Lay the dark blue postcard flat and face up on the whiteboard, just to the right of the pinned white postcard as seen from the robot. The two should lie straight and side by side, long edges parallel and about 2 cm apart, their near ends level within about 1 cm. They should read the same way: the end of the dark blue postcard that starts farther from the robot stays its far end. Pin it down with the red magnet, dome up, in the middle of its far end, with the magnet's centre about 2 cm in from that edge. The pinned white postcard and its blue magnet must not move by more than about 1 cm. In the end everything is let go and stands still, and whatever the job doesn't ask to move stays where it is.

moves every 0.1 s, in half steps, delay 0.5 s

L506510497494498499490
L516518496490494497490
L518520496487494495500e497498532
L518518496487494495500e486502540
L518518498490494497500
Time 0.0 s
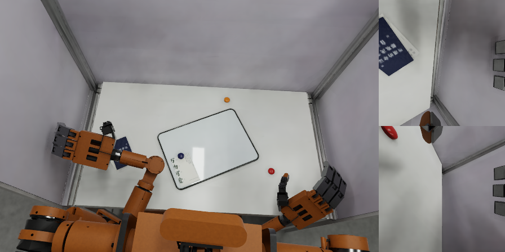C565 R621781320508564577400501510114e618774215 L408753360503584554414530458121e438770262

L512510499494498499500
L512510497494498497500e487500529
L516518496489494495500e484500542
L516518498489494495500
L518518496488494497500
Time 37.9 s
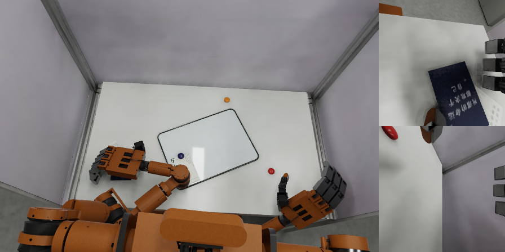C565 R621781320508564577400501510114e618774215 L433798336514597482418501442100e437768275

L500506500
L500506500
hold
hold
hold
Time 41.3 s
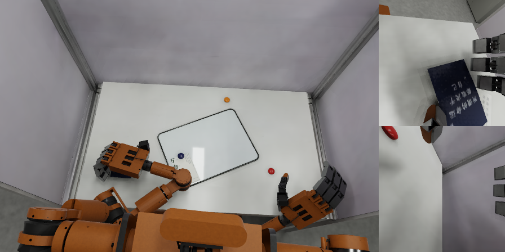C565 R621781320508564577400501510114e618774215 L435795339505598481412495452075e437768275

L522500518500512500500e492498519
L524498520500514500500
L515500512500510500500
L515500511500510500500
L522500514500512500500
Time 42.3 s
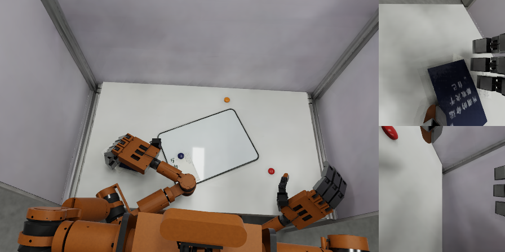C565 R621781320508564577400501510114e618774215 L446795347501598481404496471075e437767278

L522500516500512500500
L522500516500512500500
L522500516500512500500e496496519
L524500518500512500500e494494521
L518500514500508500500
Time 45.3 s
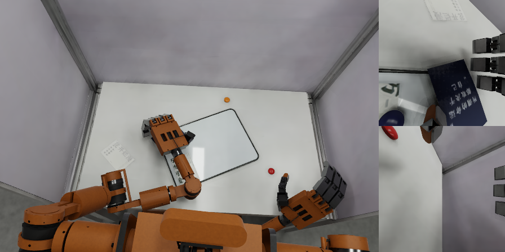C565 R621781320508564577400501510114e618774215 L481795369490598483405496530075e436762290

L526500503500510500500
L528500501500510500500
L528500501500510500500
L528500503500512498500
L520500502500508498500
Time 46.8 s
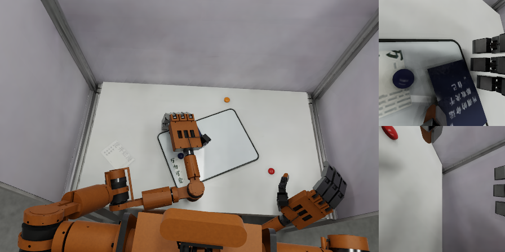C565 R621781320508564577400501510114e618774215 L501796371486598486416496554075e438760292

L524498496500508500500
L522500496500506500500
L516500496500504500500
L514500497500504500500
L514500497
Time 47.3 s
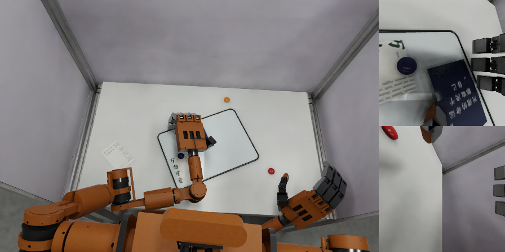C565 R621781320508564577400501510114e618774215 L507796370485598487419496559075e440760292

L514498497500504498500
L514498497
L512502497500502500500
L512500497
L510500497500502500500
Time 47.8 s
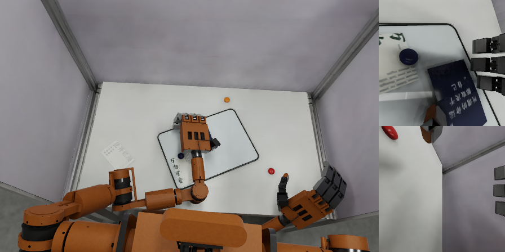C565 R621781320508564577400501510114e618774215 L512796369484598488422496563075e441759291

L508500497
L508500499500502500500
L508500499
L508500499500502500500
L506500497
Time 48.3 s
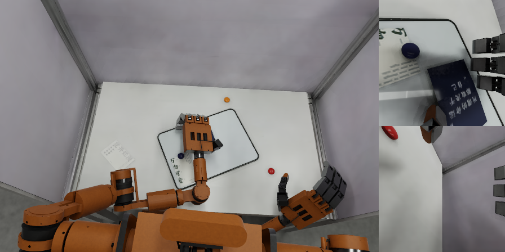C565 R621781320508564577400501510114e618774215 L515796368485598488424496565075e443758291

L506498497
L506500499500502500500
L506500499
L504500500
L504500500
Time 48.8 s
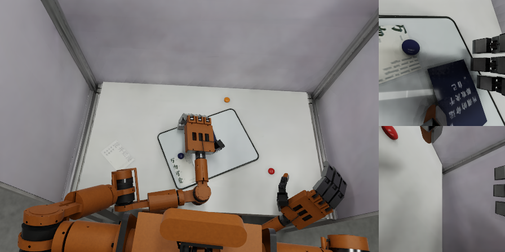C565 R621781320508564577400501510114e618774215 L517796367484598488425496566075e444758291

L506500499500502500500
L506500497
L504500498
L504500500
L506500499
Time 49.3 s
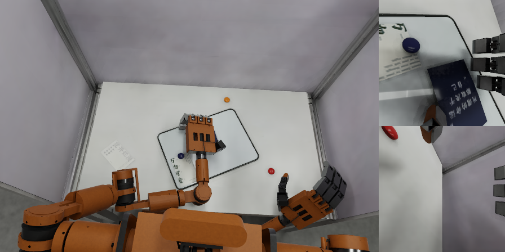C565 R621781320508564577400501510114e618774215 L518796367484598488425496566075e444758291

hold
hold
hold
hold
L500508500
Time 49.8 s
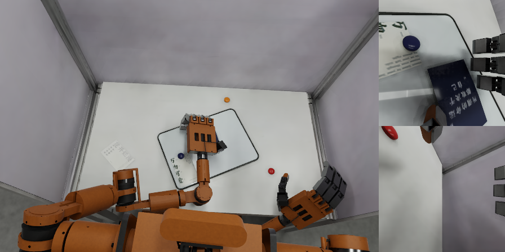C565 R621781320508564577400501510114e618774215 L519796367484598488426496567075e445757291

L500518500
L500514500
L500508500
L500504498498498498515
L500502496494496499515e500500500
L500500498492496499514
L500498500492496499511
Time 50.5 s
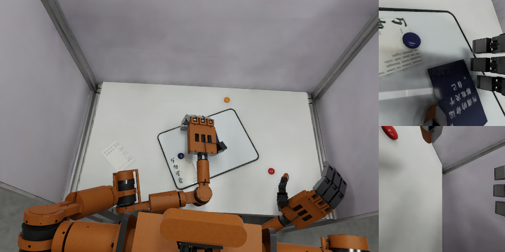C565 R621781320508564577400501510114e618774215 L520798367484598489426496568075e445758290

L500498500
L500496500
L500484500
L500474500
L500472500
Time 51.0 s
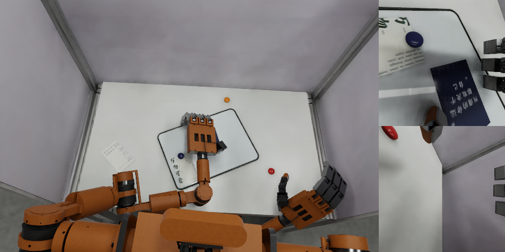C565 R621781320508564577400501510114e618774215 L520798366486598485426499567098e446758289

L502472500
L502472500
L500472500
L500478500
L500490500
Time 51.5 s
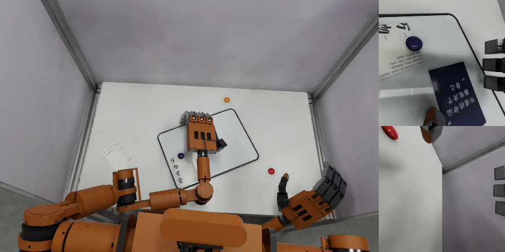C565 R621781320508564577400501510114e618774215 L519795366486597483425501566100e446757291

hold
hold
hold
L499492508502500496500e496500504
L497464532509498487500e487502511
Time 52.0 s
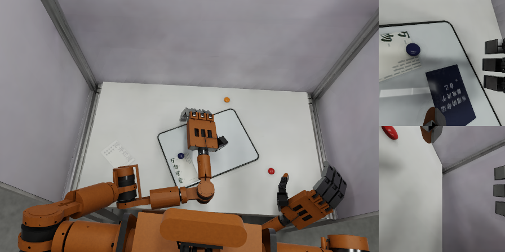C565 R621781320508564577400501510114e618774215 L519788366486597483425501566100e446755293

L488422564518496478500e476502521
L473380589525496471500e463504530
L451336608537494464500e452502537
L421294617546490461500e444500542
L389256610554488460500e438496547
L360226587562488461500e432492547
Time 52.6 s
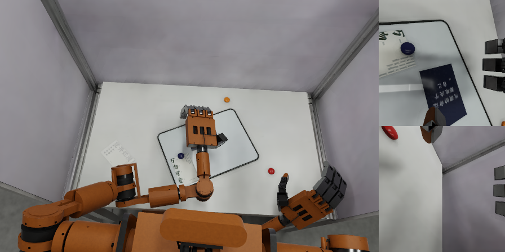C565 R621781320508564577400501510114e618774215 L519782370493599487424503565100e443755296

L336210551569486467500e430488545
L322214508572484475500e432484543
L324230466570482479500e436482539
L340264434565484485500e443480534
L367314419556486492500e449482527
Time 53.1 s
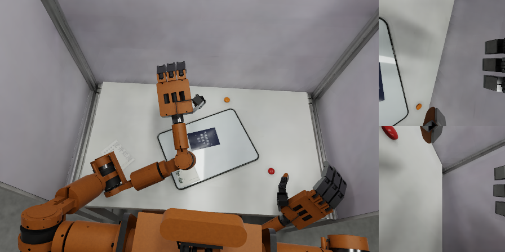C565 R621781320508564577400501510114e618774215 L499729398528592528421505562100e430755306

L402366426542488496500e462484520
L447424451524492498500e479490512
L482474480508498499500e492496505
L498496496
hold
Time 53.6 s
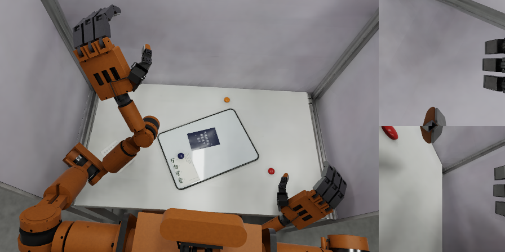C565 R621781320508564577400501510114e618774215 L455658393536550579413487547100e414751316

hold
hold
R497496506498500500500e498500500
R486488524492498505500e494500499
R472472545487494507500e490500497
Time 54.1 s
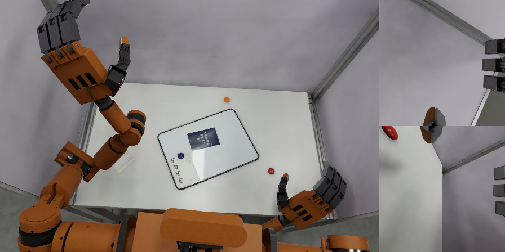C565 R621781320508564577400501510114e617774215 L445644384533536587411482541100e409749318

R462452558485490508500e483500496
R458430563484488504500e481500496
R458412559486488499500e480500498
R461398546492486497500e480500498
R471402531495488494500e483500496
R482418520497492492500e488500497
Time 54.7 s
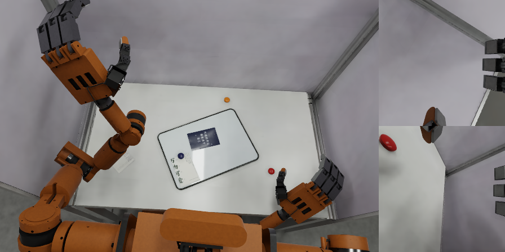C565 R617777326504569572400498507114e616774214 L445644384533536587411482541100e409749318

R489448511497496494500e492500499
R496480502e498500498
hold
hold
hold
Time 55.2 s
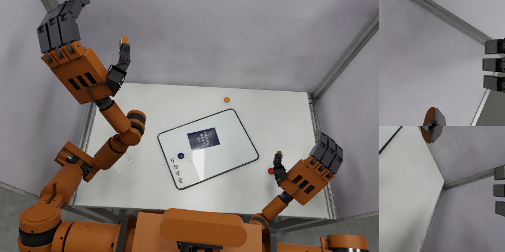C565 R607753338499576565400501497114e612774213 L445644384533536587411482541100e409749318

hold
R496500504500498500500e502500502
R489502513498496498500e496502504
R478504524495494494500e489502507
R469504535493490491500e483504512
R461508546491486489500e477504514
R449512555489484487500e472504519
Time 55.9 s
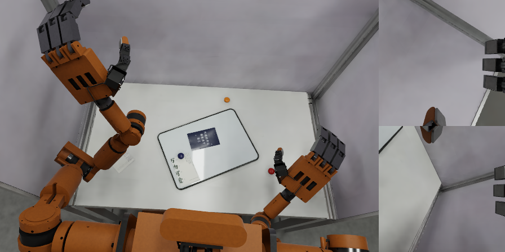C565 R606749339499577564400503495114e610775213 L445644384533536587411482541100e409749318

R442518560486482485500e466504524
R434522563484478484500e464504524
R428528564482476484500e460502526
R424536564480476484500e459502530
R418542561478474484500e457500531
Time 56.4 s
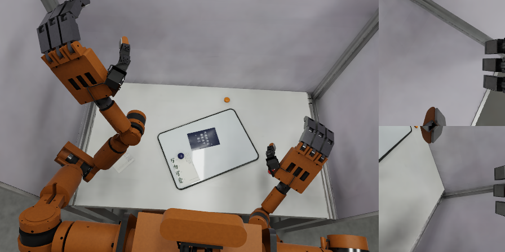C565 R599751348499581559401510486114e606775216 L445644384533536587411482541100e409749318

R413548557476472486500e455498531
R411552549476470486500e455496531
R408554540476468486500e455494531
R409556529476468486500e455492529
R410556521477468488500e457490529
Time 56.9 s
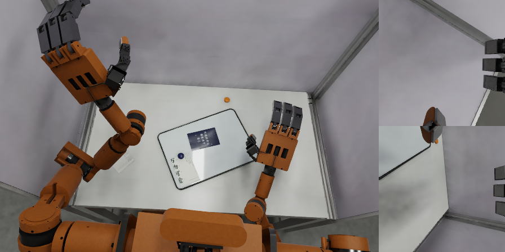C565 R580759365501589545409520463114e596776223 L445644384533536587411482541100e409749318

R409556511477468490500e459490528
R414552501477468492500e462488526
R421546494479470492500e464488524
R427540489483472496500e468488521
R432534485486474497500e472488517
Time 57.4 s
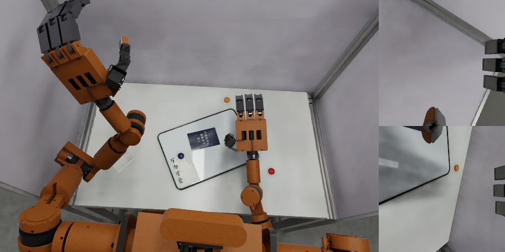C565 R556774375504597525427520435114e584775231 L445644384533536587411482541100e409749318

R442526482486478499500e475490515
R454520485490482497500e481492512
R469514487494488497500e487494509
R481508492496492500500e492496505
R494502499e496498504
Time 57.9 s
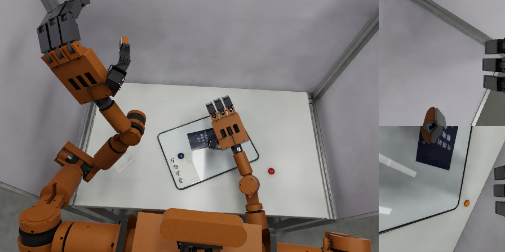C565 R535787374506600508449510415114e575772237 L445644384533536587411482541100e409749318

hold
hold
hold
hold
R500506500500504498460
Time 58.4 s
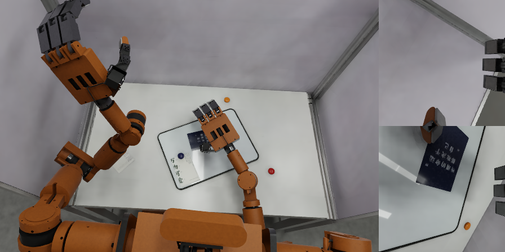C565 R526791371507600501460504408114e571770240 L445644384533536587411482541100e409749318

R500512500500504498460
R500516500500504500496e518510498
R498514500500504502488e522510500
R500510500
R500508500500502500494
R500508500500500500495
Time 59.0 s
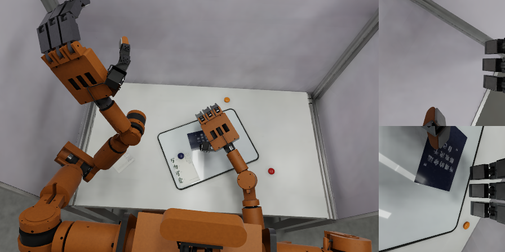C565 R526791372507600501460504409068e570770240 L445644384533536587411482541100e409749318

R500510500e523510506
R500508500
R502508502
R502508500
R502506500
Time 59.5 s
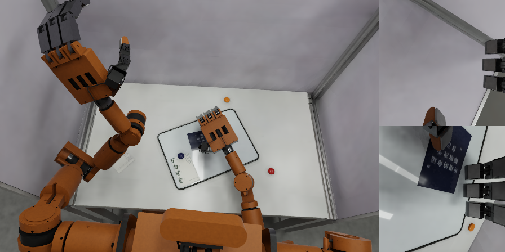C565 R525795371506600501457503410057e573771239 L445644384533536587411482541100e409749318

R500504500
R500504500
R500504500
R500504500
R500504500e515506505
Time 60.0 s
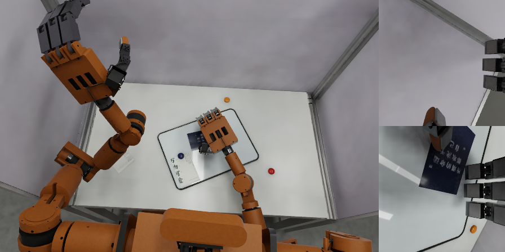C565 R526797371506600501457503410057e577773240 L445644384533536587411482541100e409749318

R500506500e517506504
R502506502
hold
R500502500
R500504500
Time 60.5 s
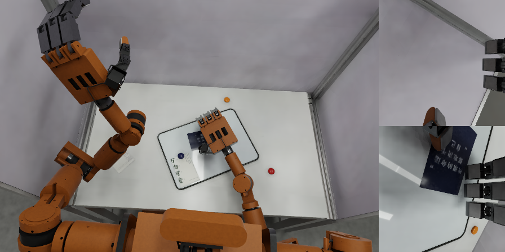C565 R525798371506600500457503410057e578773240 L445644384533536587411482541100e409749318

R500504500
R500506500
R500504500
hold
hold
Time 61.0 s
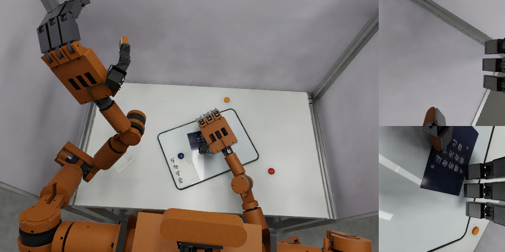C565 R525799371506600501457503410057e580774241 L445644384533536587411482541100e409749318

hold
Re467488489
Re440476484
R493500495e436472484
R494498497e449476491
R487496495497500508500
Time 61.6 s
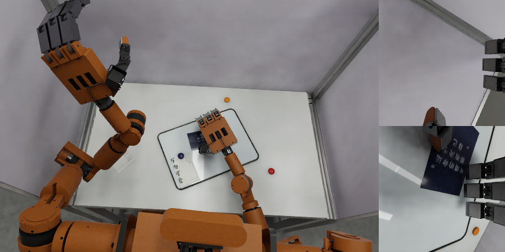C565 R525799371506600501457503410057e580774241 L445644384533536587411482541100e409749318

R489496493497500508500
R493498495499500506500
R496500498
hold
hold
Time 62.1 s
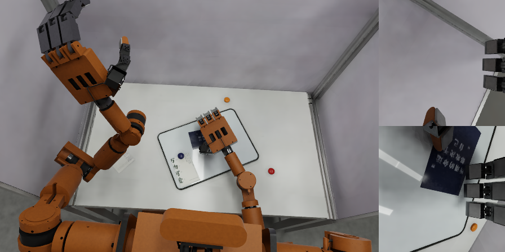C565 R527799372510599502457507410057e572770239 L445644384533536587411482541100e409749318

hold
hold
hold
hold
R500500500
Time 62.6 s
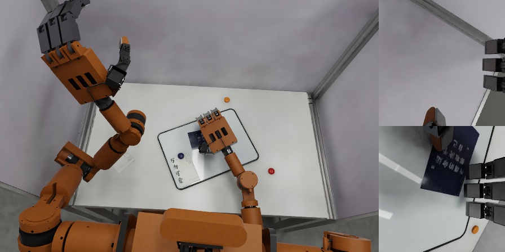C565 R526799372507600501457504410057e569769239 L445644384533536587411482541100e409749318

R500502498504500500500
R506502499502486500500e566528519
R508502501500472502500e589532541
R518504502504468496500
R516500498502466498500
R514500497502466498500
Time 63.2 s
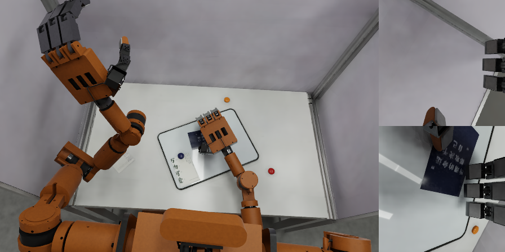C565 R526799372507600502457505410057e571769240 L445644384533536587411482541100e409749318

R514500495502468500500
R513500493502468500500
R511498493502468500500e562494554
R511498491502468500500
R511498489502468500500
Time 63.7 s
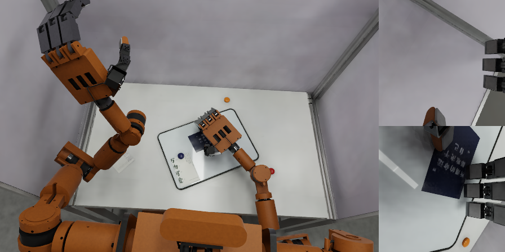C565 R527799371505600503482504402057e588775249 L445644384533536587411482541100e409749318

R509498487500468500500
R507498487500466500500
R509498487502466500500
R506498483502468500500
R504496483502468502500
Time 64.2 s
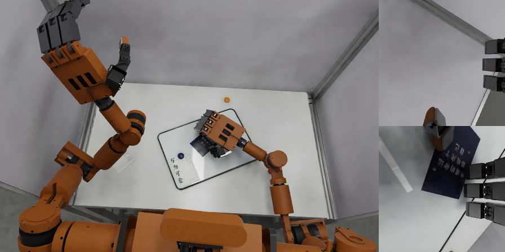C565 R530799368504600505512505401057e603773263 L445644384533536587411482541100e409749318

R504498483502468502500
R505496485502472500500
R503496486502474500500
R503496490502480502500
R503498492502484502500
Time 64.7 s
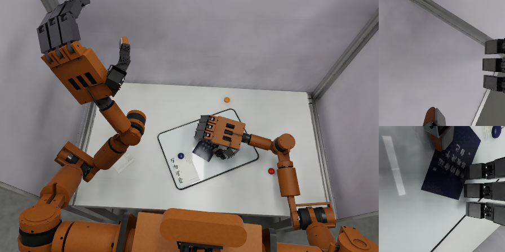C565 R532799363502600506542504409057e608767278 L445644384533536587411482541100e409749318

R501500492502484502500
R501498492502486500500
R501498494502488500500
R502500500502492502500
R502498504
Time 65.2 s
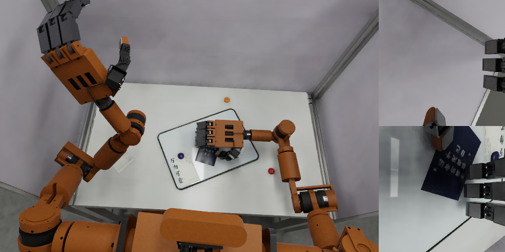C565 R533799359501600506563504422057e608758291 L445644384533536587411482541100e409749318

R503498506
R503492506
R503484506
R507488505500516498500
R507494505500530496500
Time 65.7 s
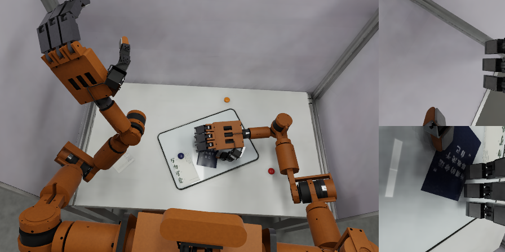C565 R533799356500600507572505430057e606752298 L445644384533536587411482541100e409749318

R508500503502530498505
R508504499502526500505
R506502501502520500500
R504500500502520500500
R506502499502524500500
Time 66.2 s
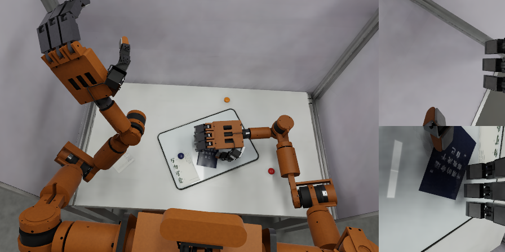C565 R532797356502600506567503426057e607756293 L445644384533536587411482541100e409749318

R504500500502520502500
R504504496500520500500e493522450
R504502496500522500500e490522445
R504502498502520500500
R504500498502520500506
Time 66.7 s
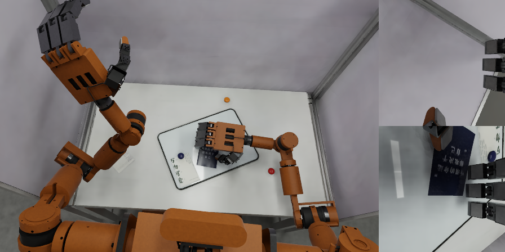C565 R533797355504600505550502413061e611767276 L445644384533536587411482541100e409749318

R504502496500522500506
R502500498502518500500
R500502498502508500500
hold
hold
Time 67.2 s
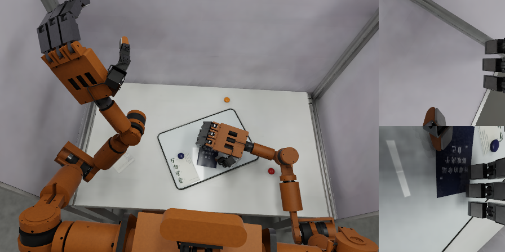C565 R534797354506600504532502405064e609773263 L445644384533536587411482541100e409749318

hold
R495500507502514500500
R489502513500526500500
R491508507500516500500
R496512500
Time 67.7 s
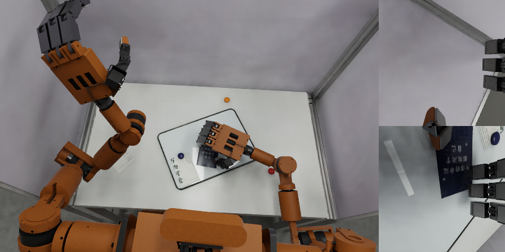C565 R534797354507600503523502403066e608775256 L445644384533536587411482541100e409749318

R500510500
R500508500
R500506498500486500500
R500502496500472500500
R499498494500468500500
R497496492502470500500
